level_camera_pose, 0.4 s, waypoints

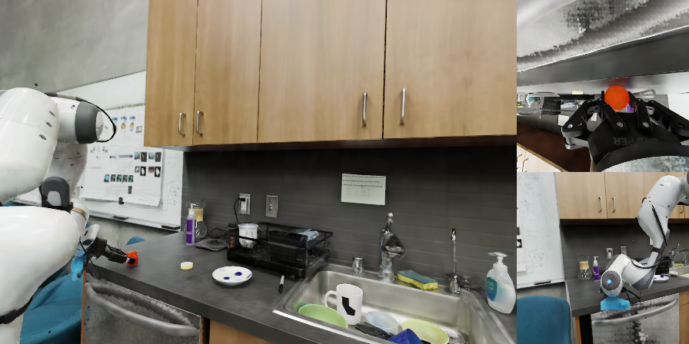R -497 356 1000, 68 48 55, -62 0 78, 50. Camera 505, 0 -1 100, 100 -3 0
R376589500568548555438500578050

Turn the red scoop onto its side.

R376589499568549555437500578073
